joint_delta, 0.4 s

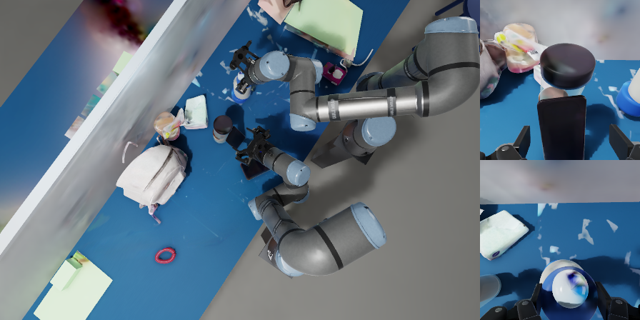R joints -55 -84 -119 -51 79 33, 507 -155 212, 34 0 -94, 0 -100 0, 61. L joints -117 -99 -149 29 109 -18, 401 24 138, 80 -5 -60, -3 -100 5, 87. Camera 268 218 1452, 7 -9 -99, -82 -57 0

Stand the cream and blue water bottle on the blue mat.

R513504496496496512487
